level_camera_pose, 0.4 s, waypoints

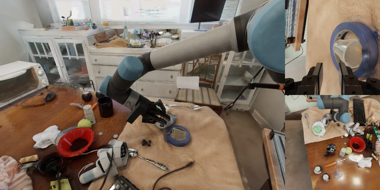R 92 403 460, 82 57 -6, -57 82 4, 20. Camera 511, -1 52 86, 100 1 0
R523601365582557494443582504020

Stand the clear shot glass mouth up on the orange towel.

R534615364582557493443582505020
